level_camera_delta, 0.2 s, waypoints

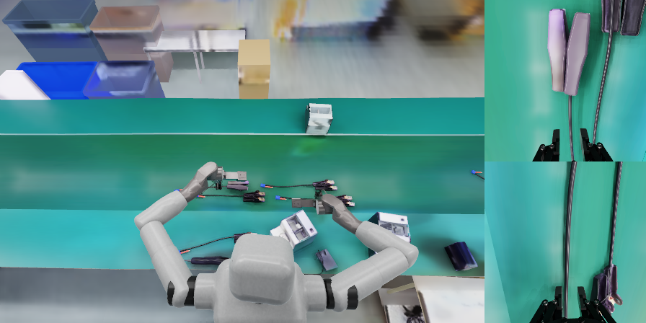R 358 1289 595, 8 85 52, 1 -53 85, 19. L -151 1223 660, 1 96 28, 3 28 -96, 26. Camera 1312, -2 84 55, 100 3 0

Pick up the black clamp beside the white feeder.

R497462477501498501501 L497549512499500500501
